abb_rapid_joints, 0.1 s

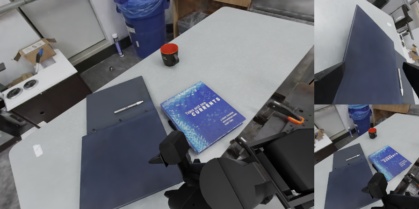R joints 53 90 43 12 21 -38, 299 295 152, 74 39 -54, 66 -33 67, 83. Camera 228 323 516, 45 -40 -80, -79 -60 -14
MoveAbsJ [53.3,90.1,42.6,12.0,21.3,-38.4], vmax, fine, tool0;
g_MoveTo 82.5;

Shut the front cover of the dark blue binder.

MoveAbsJ [54.4,91.0,41.4,14.7,22.4,-37.9], vmax, fine, tool0;
g_MoveTo 82.4;
